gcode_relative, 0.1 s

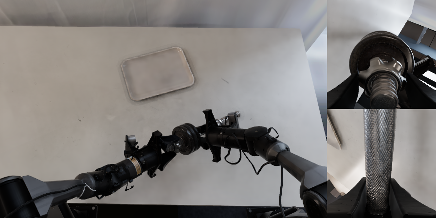R 265 -73 104, 30 65 -69, -80 -22 -56, 24. L 211 3 148, 50 -76 -42, 52 -12 84, 55. Camera -14 21 930, 41 1 -91, 1 -100 -1

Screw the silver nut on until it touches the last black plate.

T1 G91 G1 X0.0 Y0.0 Z0.0 A0.0 B0.0 C0.0 S0.0
T2 G91 G1 X0.0 Y0.0 Z0.0 A1.1 B-1.6 C-0.9 S49.9
